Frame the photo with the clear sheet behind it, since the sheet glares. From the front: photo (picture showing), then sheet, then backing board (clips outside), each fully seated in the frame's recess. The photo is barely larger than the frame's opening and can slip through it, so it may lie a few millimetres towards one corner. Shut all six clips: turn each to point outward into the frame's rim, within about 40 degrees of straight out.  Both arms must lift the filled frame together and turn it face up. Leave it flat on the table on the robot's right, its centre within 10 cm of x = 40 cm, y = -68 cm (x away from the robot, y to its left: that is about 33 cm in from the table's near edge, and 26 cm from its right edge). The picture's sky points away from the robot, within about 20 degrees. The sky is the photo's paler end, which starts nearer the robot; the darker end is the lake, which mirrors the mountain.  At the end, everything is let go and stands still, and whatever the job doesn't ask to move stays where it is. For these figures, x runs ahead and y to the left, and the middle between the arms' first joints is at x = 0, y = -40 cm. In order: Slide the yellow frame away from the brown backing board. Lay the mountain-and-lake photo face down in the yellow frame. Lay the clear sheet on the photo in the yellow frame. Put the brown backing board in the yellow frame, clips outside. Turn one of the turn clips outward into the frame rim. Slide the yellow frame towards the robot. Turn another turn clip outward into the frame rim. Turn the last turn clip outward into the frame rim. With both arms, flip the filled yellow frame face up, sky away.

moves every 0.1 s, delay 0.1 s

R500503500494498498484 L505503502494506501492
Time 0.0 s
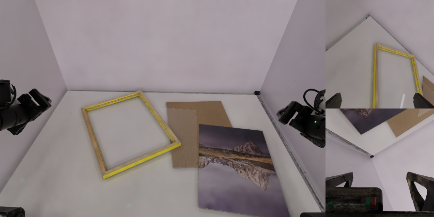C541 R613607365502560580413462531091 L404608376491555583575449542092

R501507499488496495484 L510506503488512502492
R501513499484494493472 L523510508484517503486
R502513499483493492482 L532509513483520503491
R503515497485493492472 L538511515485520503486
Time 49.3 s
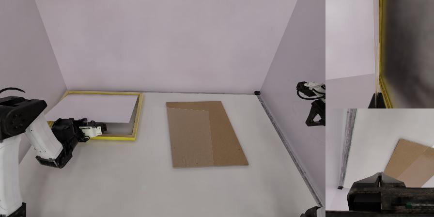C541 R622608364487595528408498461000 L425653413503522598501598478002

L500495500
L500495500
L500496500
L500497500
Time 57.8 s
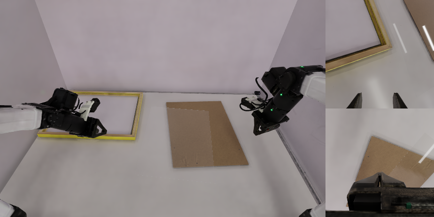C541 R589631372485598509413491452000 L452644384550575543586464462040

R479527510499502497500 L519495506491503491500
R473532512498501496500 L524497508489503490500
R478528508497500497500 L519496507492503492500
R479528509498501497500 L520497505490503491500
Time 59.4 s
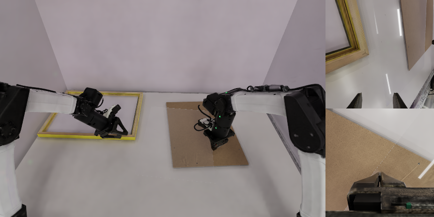C541 R560665381495600497416494447000 L472657388570571507571432481040

R499512506502501497500 L522503501485502489500
R501506507504501498500 L522502503487502490500
R502508504502501498500 L519504501489502492500
R503510502 L516502498492502493500
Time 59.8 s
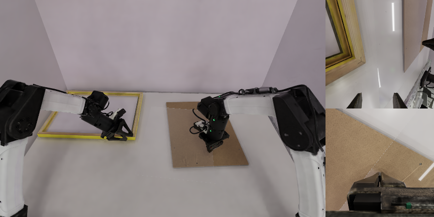C541 R558668382495600498416495446000 L477662389575567499566426490040

R504511499500501497500 L515499500495502494500
R505512498500501497500 L514499502497502494500
R506511497499501497500 L513498504498502495500
R506511497499501497500 L513497505499502494500
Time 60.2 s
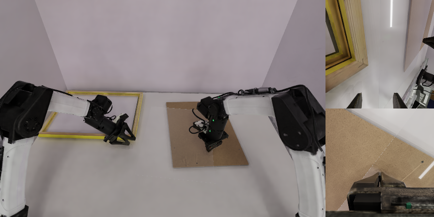C541 R557669383495600499416495446000 L479666387576565494565424495040

R506510497499501496500 L513496506500501494500
R506511497499501496500 L512496505500501494500
R506511496499501496500 L511496505500501495500
R506510496499501496500 L509495504500502496500
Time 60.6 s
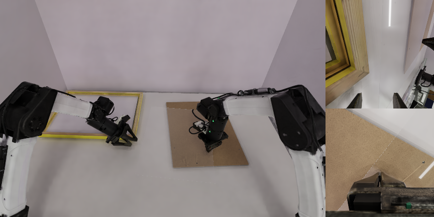C541 R557670383495600500416495446000 L481667387577563493563423497040

R506509496499501497500 L508493504500502496500
R506508495499501497500 L508491504501502496500
R506508495498501497500 L507489504501502496500
R506508495498501496500 L507490504501501496500
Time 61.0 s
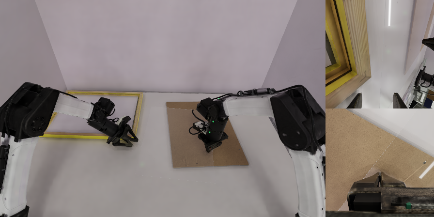C541 R557671383495600500416496446000 L482668387577563492563423497040

R505506497499500497500 L507490504501501496500
R505506497499500497500 L506491503501501497500
R505506497499500497500 L504494502
R505506497499500497500 L502497501
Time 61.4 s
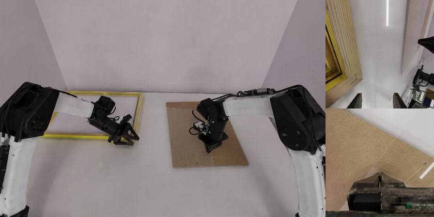C541 R558671383495600500416496446000 L483666388579561492561421496040

R505506497499500497500
R504505497
R504505497
R504505497
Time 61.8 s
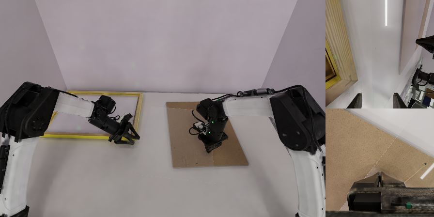C541 R558671383496600500416497446000 L484666388579560492560420496040

R505505497
R504505497
R504505497 L499502494499500497500
R504505497 L498503488499499494500
R504505497 L497505482499499491500
R505505497 L496505476498499490500
R505505497 L502499485501499491500
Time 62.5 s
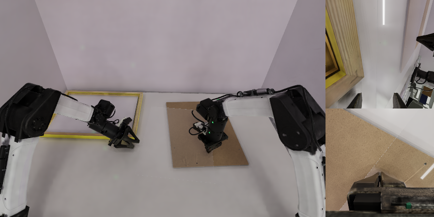C541 R558671383496600500416497446000 L484669384582557490557418498040

R504505497 L506498494502499495500
R504505497 L508500498502499498500
R504505497 L510501498
R504505497 L512502496
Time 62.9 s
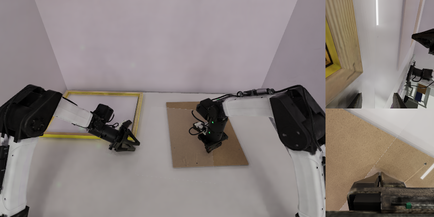C541 R558671383496600500416497446000 L486668383585551491551414498040

R504505497 L513504495
R504505497 L513505496
R504505497 L514506497
R504505497 L514507498500498502500
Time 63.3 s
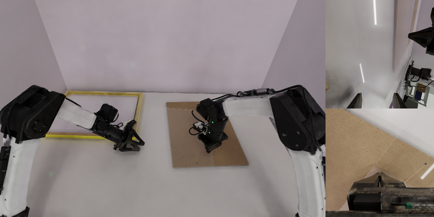C541 R558671383496600500416497446000 L491667382586550491550413496040

R504506497 L514508499500497503500
R502505496 L516509498501498503500
R502505496 L515509498501498503500
R502504496 L507502502500497499491
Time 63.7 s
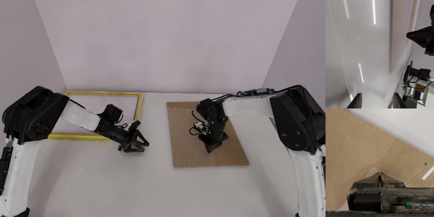C541 R558671383497600501416498446000 L496667380587549490549413497040

R501503496 L500495505500497494491
R502503496 L496488505499497489483
R502501496 L495482501499498485488
R501500496 L493480500497498482481
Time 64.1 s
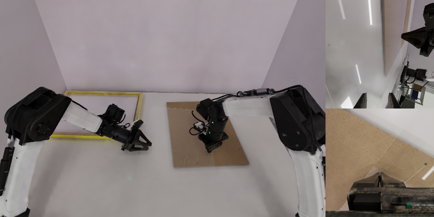C541 R558671383497600501416498446000 L499665380589544490544410497025

R501499497 L493475502498498481488
R501499497 L494475504500499482483
R501498497 L495479503500499484489
R501487497 L495487502501499489500
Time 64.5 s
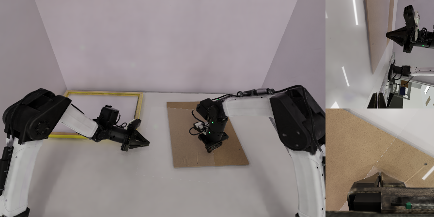C541 R558671383497600501416498446000 L499659380595529491529404500002

R501476497 L494495501500499494500
R501462497 L494499501
R499447500 L493501501
R495434505502500503500 L493503501
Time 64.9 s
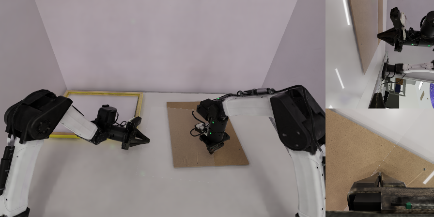C541 R560670381500600497416499447000 L499655380597522490522402500000

R494442506503500504500 L493504501
R506439506507506506500 L484483500500497500500
R518436506510512507500 L477462497500496500500
R528437509511514508500 L476455497500491500500
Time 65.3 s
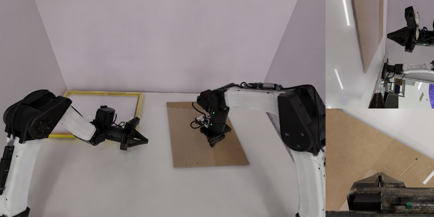C541 R560659382501600497415499448000 L496656380597522491522403502000

R537441512512515507500 L481451499503488499500
R537453510509513506500 L487462501503486499500
R525468505506508504500 L492480504501487500500
R519474503505505504500 L493489507501487501500
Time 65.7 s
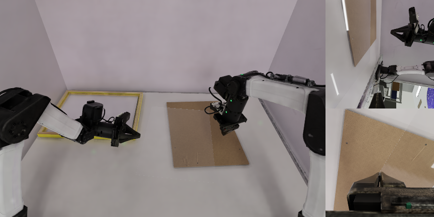C541 R571646387497600507408500461000 L490645378598521499521402505000

R516476503505504504500 L493488510502487501500
R516473503506504504500 L493485510504487500500
R516471505507503505500 L494483510505488500500
R513472504507502504500 L495483510505490499500
